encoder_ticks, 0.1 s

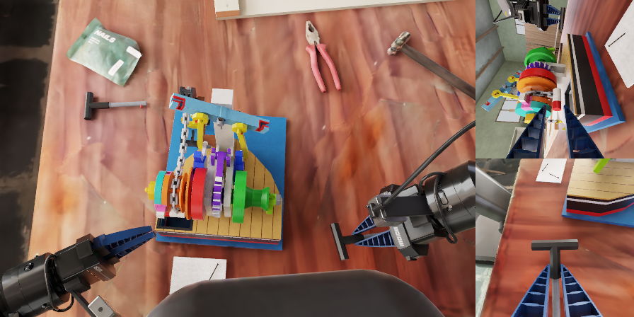R joints -41 -98 61 -113 49 -54 1, 239 -236 84, -13 60 -79, 99 10 -9, 14. L joints 17 42 -6 -102 -44 -62 103, 271 144 102, 37 -93 -5, -14 -1 -99, 24. Camera 134 -7 775, 37 -3 -93, -7 -100 0
1577,935,2743,764,2610,1434,2065,14,2236,2530,1981,892,1552,1342,3217,24

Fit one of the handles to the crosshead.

1539,974,2740,671,2655,1465,2185,0,2259,2581,1950,827,1573,1388,3062,24
